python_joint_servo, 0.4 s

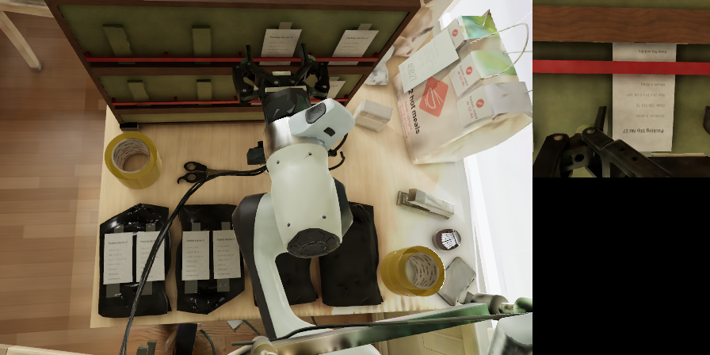R joints 25 93 77 -79 -113 180 22, 851 -143 351, 95 24 -22, -25 97 -2, 87. Camera 469 -108 899, 28 -9 -96, 14 -98 13
arm.servo_j([0.429, 1.630, 1.348, -1.375, -1.973, 3.136, 0.377])
arm.gripper.move(0.087)

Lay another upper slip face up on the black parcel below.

arm.servo_j([0.456, 1.663, 1.356, -1.314, -2.028, 3.147, 0.431])
arm.gripper.move(0.088)
